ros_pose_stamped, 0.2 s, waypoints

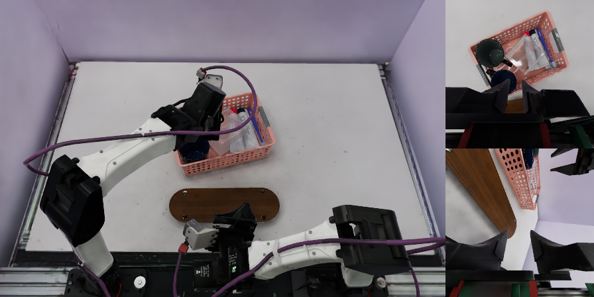R 144 -36 115, 92 10 -37, 38 -25 89, 56. L 370 46 170, 69 -15 -71, -17 -98 3, 28. Camera -167 0 952, 52 1 -86, 0 -100 -1
right_pose: {position: {x: 0.1442, y: -0.0364, z: 0.1145}, orientation: {x: 0.637, y: 0.528, z: 0.470, w: 0.309}}
right_gripper: {position: 0.0557}
left_pose: {position: {x: 0.3696, y: 0.0463, z: 0.1696}, orientation: {x: 0.922, y: -0.075, z: 0.376, w: 0.048}}
left_gripper: {position: 0.0276}

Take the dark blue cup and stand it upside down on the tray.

right_gripper: {position: 0.0561}
left_pose: {position: {x: 0.3756, y: 0.0483, z: 0.1436}, orientation: {x: 0.921, y: -0.076, z: 0.380, w: 0.049}}
left_gripper: {position: 0.0280}
